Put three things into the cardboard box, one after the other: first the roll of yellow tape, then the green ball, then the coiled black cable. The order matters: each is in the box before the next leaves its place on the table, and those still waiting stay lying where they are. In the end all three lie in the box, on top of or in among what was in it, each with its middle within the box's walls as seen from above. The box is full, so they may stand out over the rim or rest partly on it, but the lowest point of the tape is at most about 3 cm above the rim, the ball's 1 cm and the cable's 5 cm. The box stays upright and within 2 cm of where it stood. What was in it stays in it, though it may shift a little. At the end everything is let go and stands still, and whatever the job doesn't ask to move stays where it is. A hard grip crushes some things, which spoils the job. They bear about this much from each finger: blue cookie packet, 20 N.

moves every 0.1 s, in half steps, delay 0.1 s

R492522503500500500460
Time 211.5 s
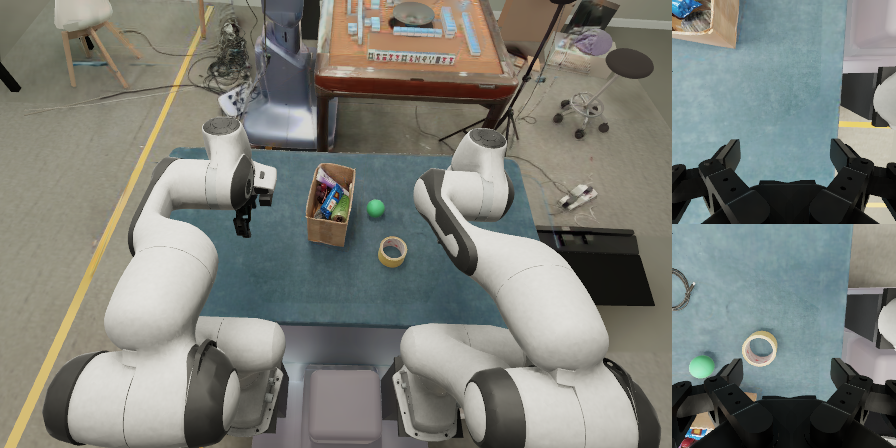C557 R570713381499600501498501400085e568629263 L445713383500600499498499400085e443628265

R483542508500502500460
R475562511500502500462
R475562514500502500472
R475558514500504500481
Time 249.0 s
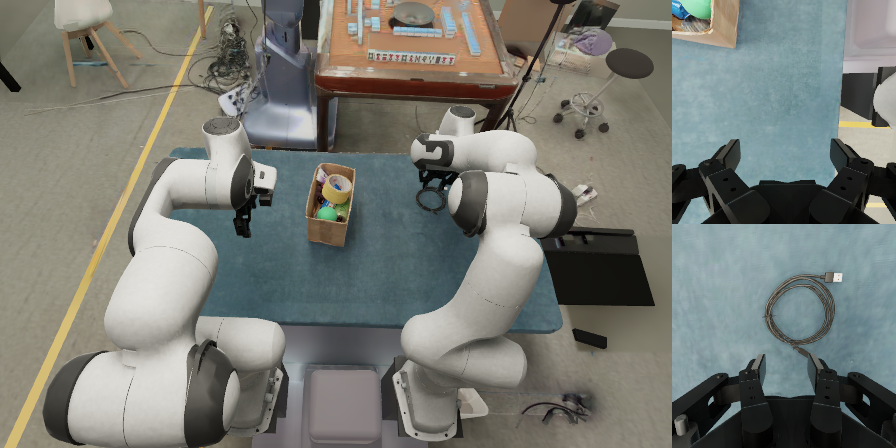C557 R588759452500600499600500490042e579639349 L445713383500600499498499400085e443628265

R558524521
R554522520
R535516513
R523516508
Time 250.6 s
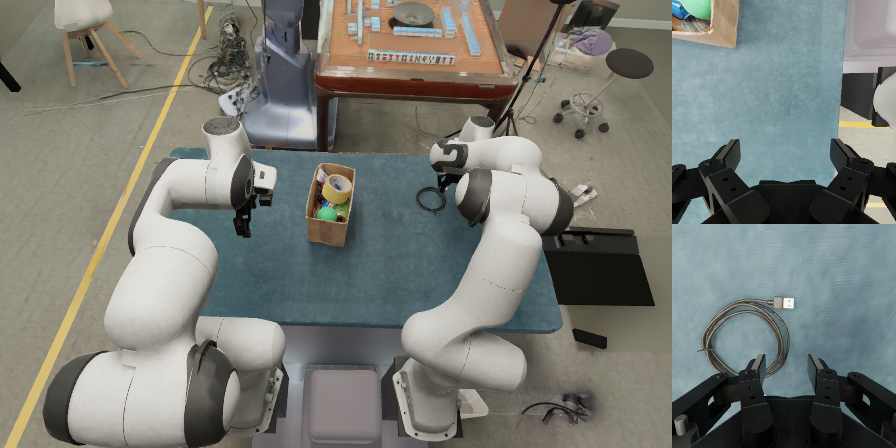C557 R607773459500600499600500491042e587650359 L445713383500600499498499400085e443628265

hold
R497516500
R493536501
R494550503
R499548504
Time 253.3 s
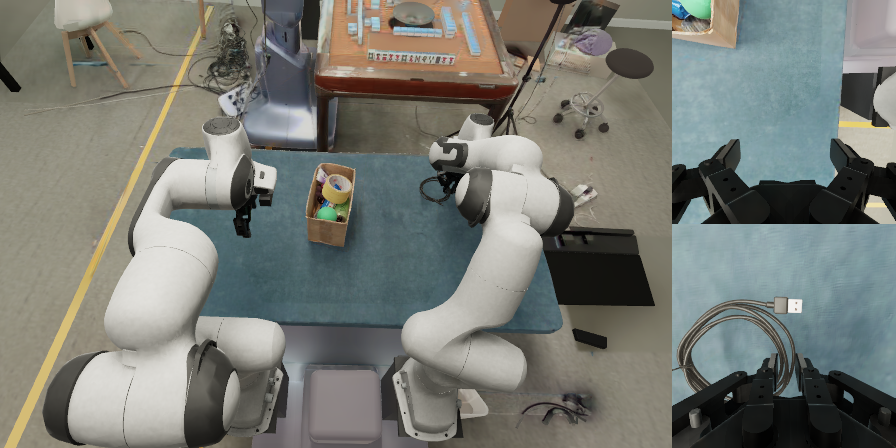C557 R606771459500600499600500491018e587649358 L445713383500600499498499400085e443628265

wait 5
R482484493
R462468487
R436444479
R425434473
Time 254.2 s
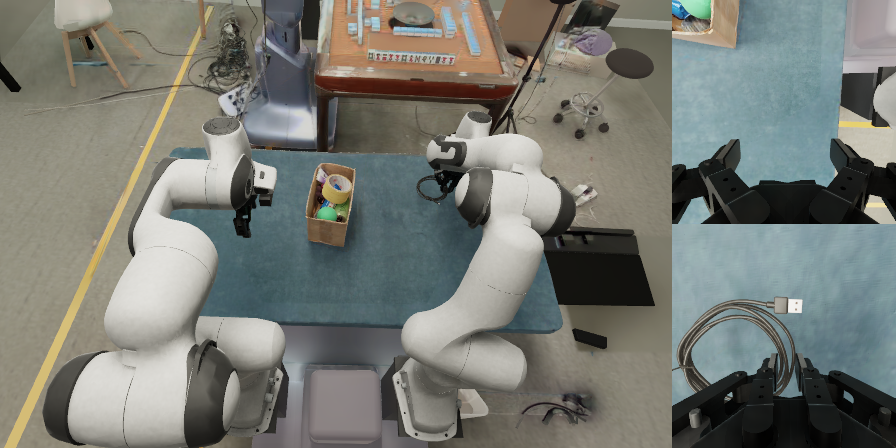C557 R601767458500600499600500491018e585646355 L445713383500600499498499400085e443628265

R421432469
R422434470
R424434472
R422434473
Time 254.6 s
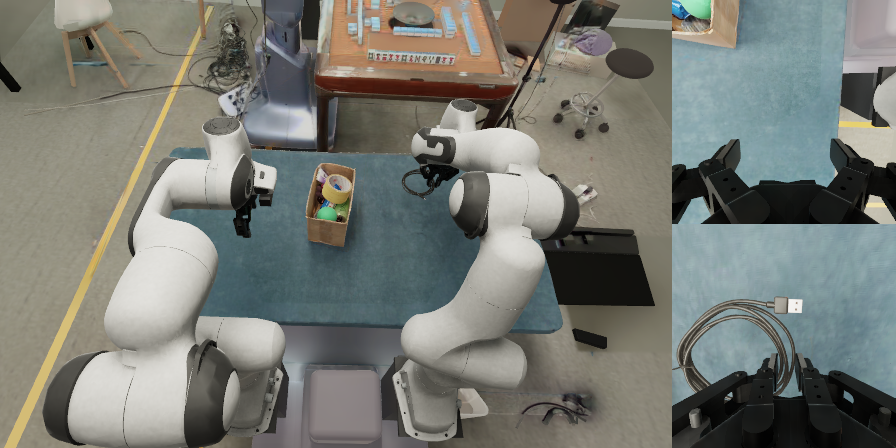C557 R584752452500600499600500491018e578636346 L445713383500600499498499400085e443628265

R424432472
R422434473
R431448476
R439462479
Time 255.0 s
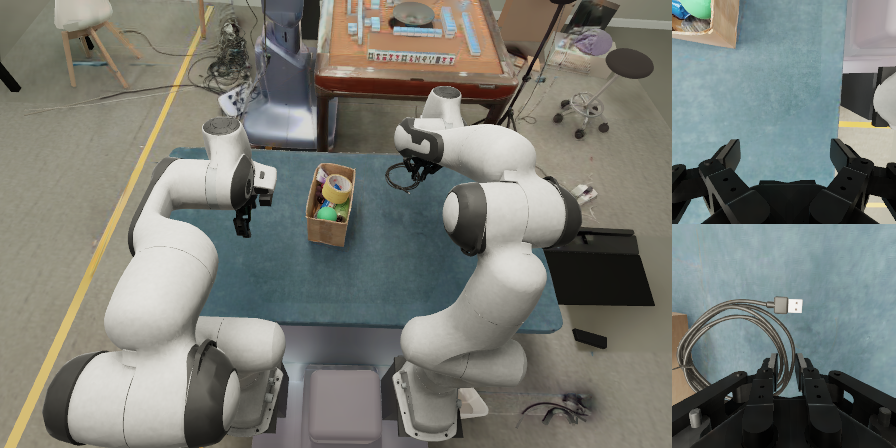C557 R567738446500600499600500492018e572630337 L445713383500600499498499400085e443628265

R470486487
R467492487
R456494484
R434492479
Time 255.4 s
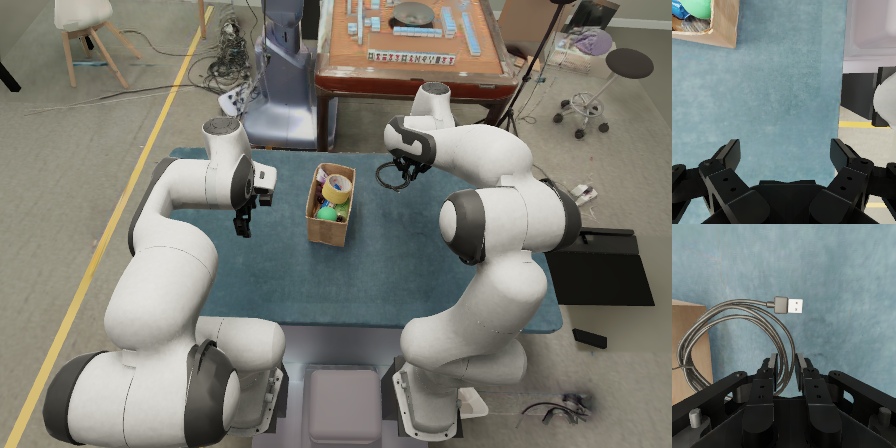C557 R559734443500600499600500491018e569628333 L445713383500600499498499400085e443628265

R432494477
R442500479
R442502482
R438500480
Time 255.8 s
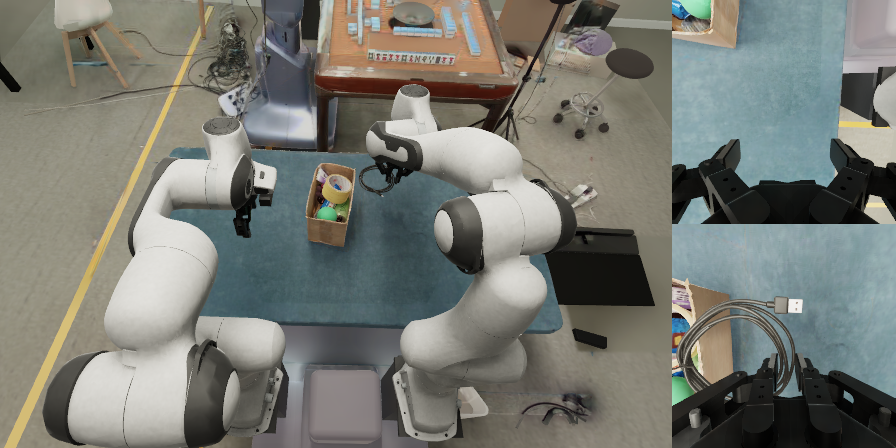C557 R545733438500600498600500491018e566626330 L445713383500600499498499400085e443628265

R438500480
R441500480
R441500480
R438500480
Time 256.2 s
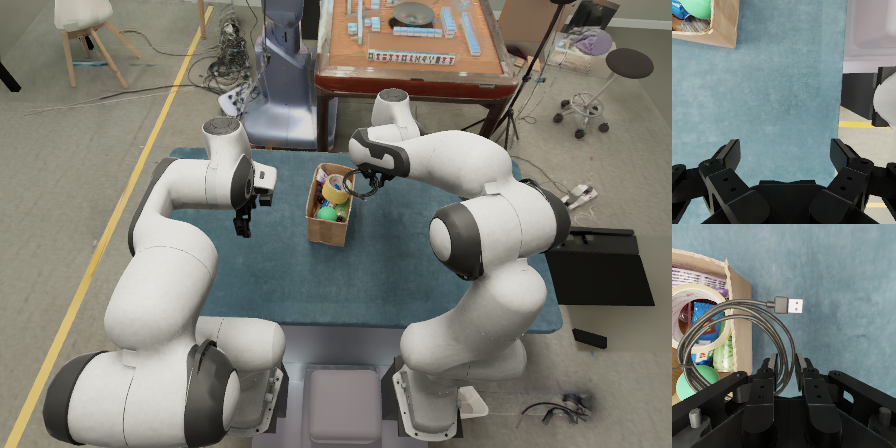C557 R532733434500600498600500491018e564626328 L445713383500600499498499400085e443628265

R438500480
R439500482
R442502482
R465502490
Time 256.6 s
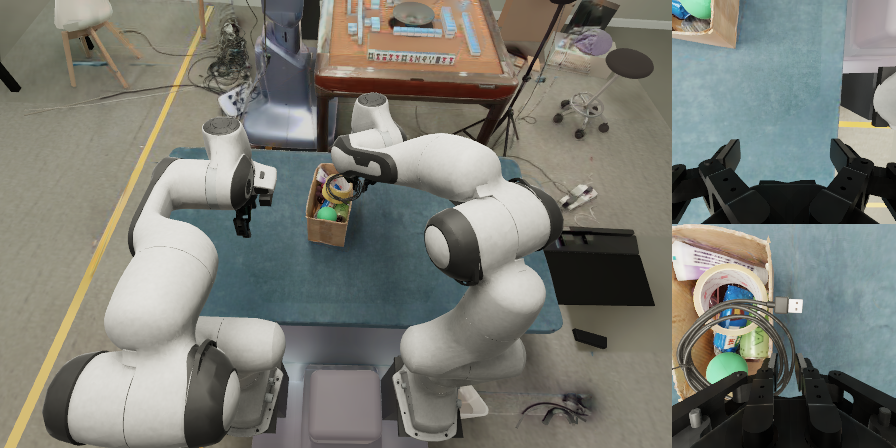C557 R519733429500600498600500491018e561626327 L445713383500600499498499400085e443628265

R472510494
R476518496
R467520493
R476512496
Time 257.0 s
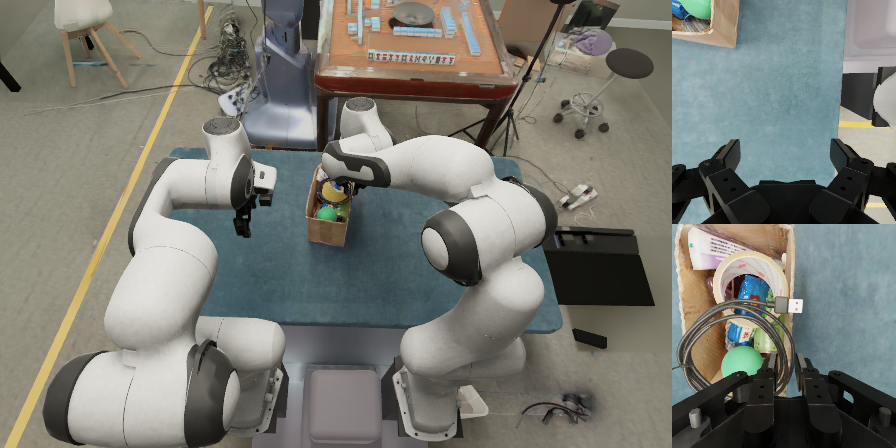C557 R512735426500600498600500491018e560626328 L445713383500600499498499400085e443628265

R492512503
R499518504
R497522503
R496518501
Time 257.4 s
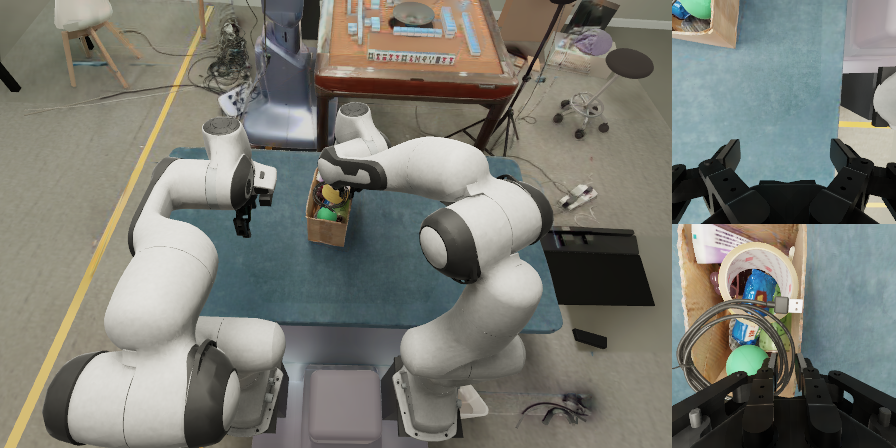C557 R510738426500600498600500491018e559627329 L445713383500600499498499400085e443628265

R494514503
R494514503
R496516504
R497510503501500499521
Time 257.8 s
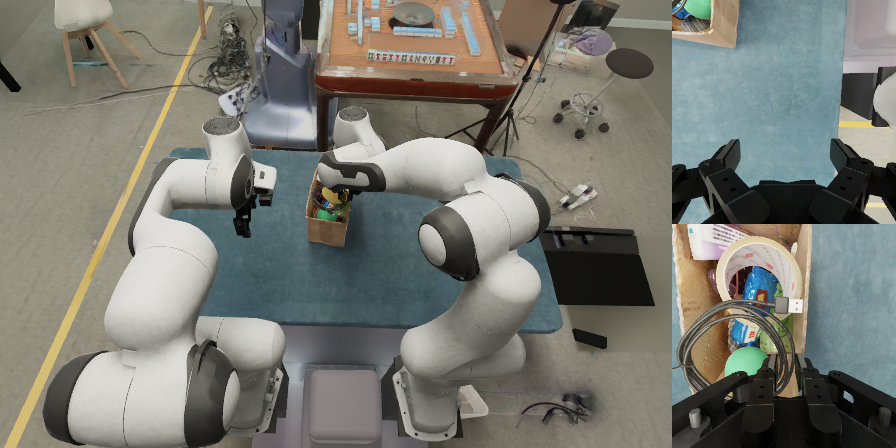C557 R509741425500600498600500491018e559627330 L445713383500600499498499400085e443628265

R497504503501500499521
R499502504501500499521
R500502503500500500512
hold
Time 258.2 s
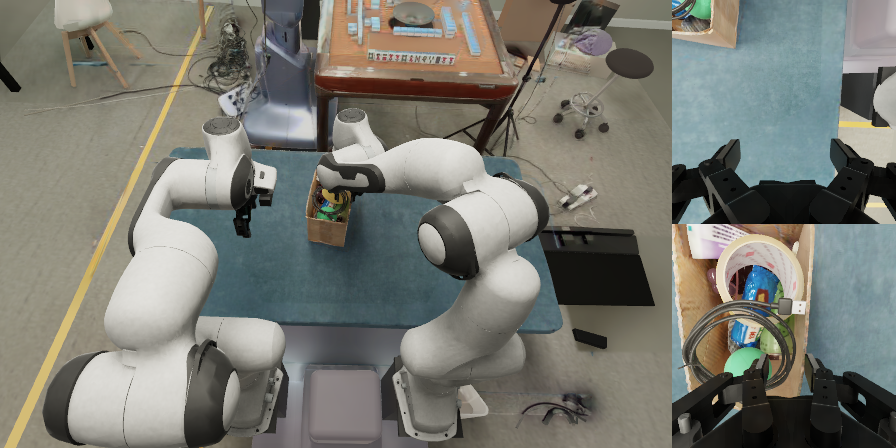C557 R509742425500600499600499492038e559627331 L445713383500600499498499400085e443628265

hold
hold
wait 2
R500478500
R499458501
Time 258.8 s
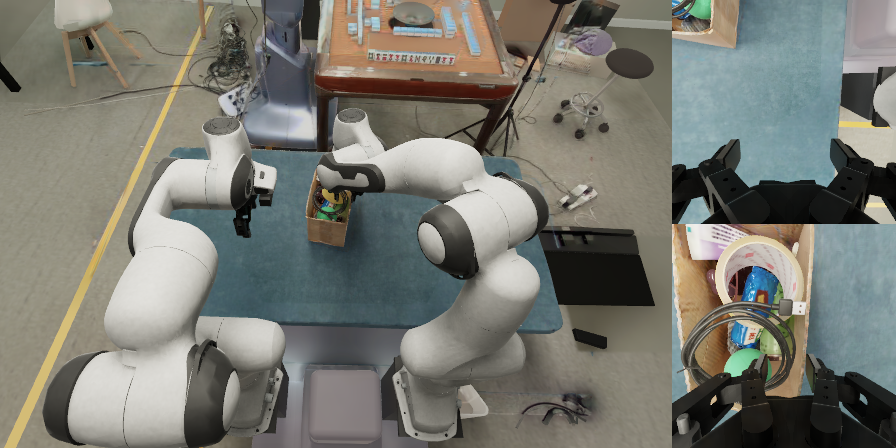C557 R509742426500600499600500491039e559627331 L445713383500600499498499400085e443628265

R501420499500500500540
R501402496500500500540
R501410496499500499540
R501430496497500500534
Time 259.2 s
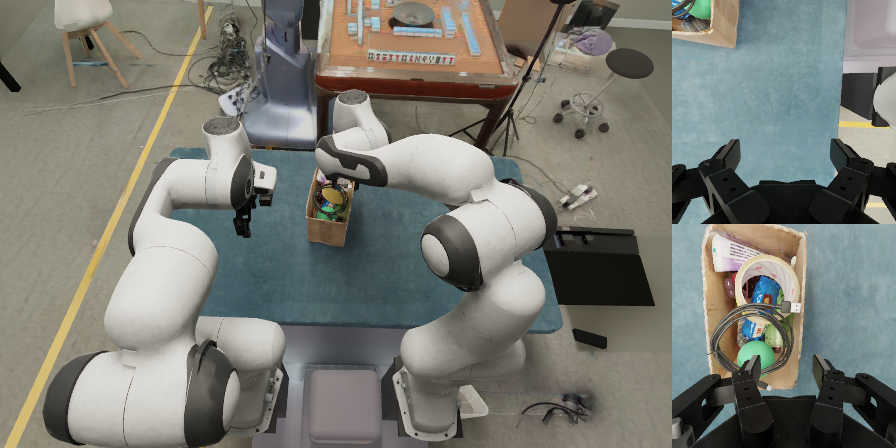C557 R509726426500600500600500491056e559625325 L445713383500600499498499400085e443628265

R500472500497500500524
R501492499500500500515
R503504497500500500506
hold
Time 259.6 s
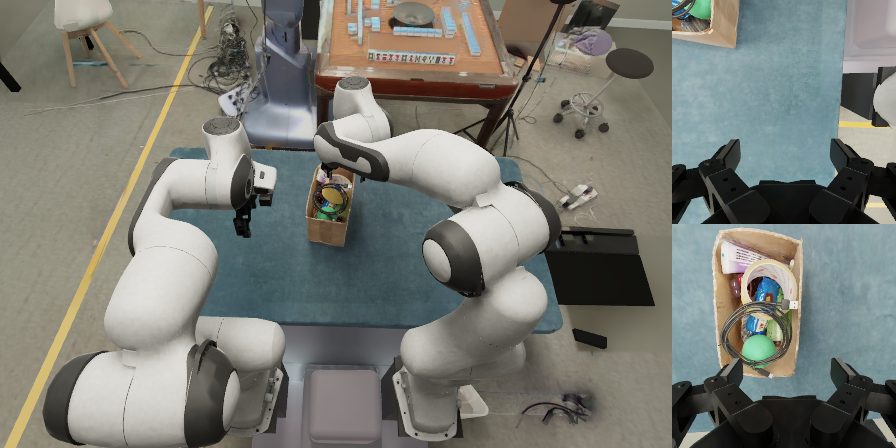C557 R509720426500600499600500491085e559624323 L445713383500600499498499400085e443628265

hold
hold
hold
hold
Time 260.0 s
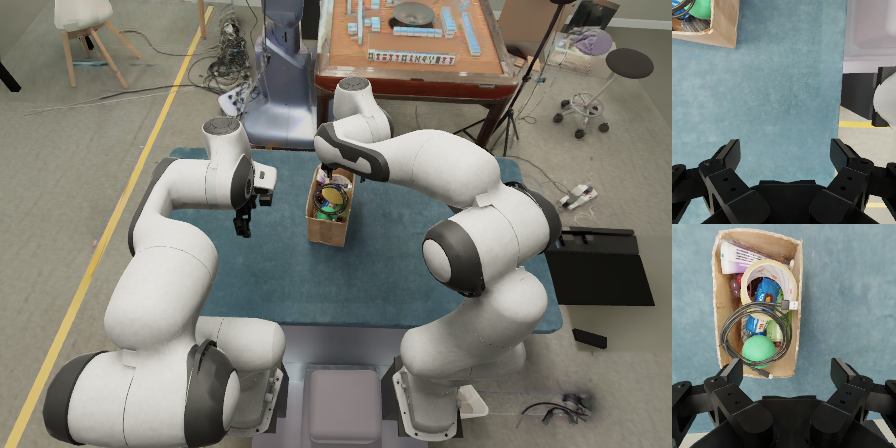C557 R509720426500600499600500491085e559624323 L445713383500600499498499400085e443628265

hold
hold
hold
hold
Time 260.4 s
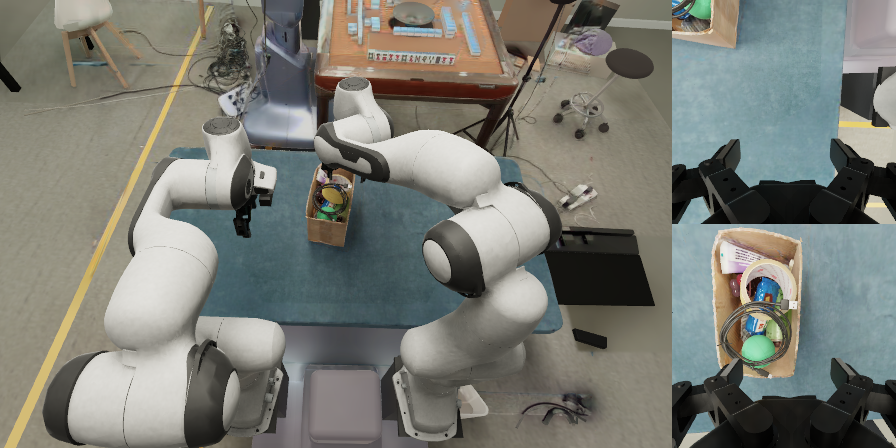C557 R509720426500600499600500491085e559624323 L445713383500600499498499400085e443628265

hold
hold
hold
hold
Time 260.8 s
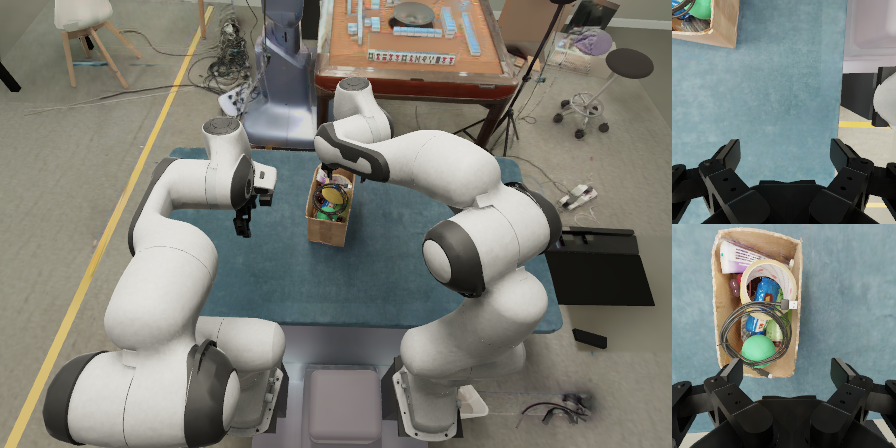C557 R509720426500600499600500491085e559624323 L445713383500600499498499400085e443628265

done
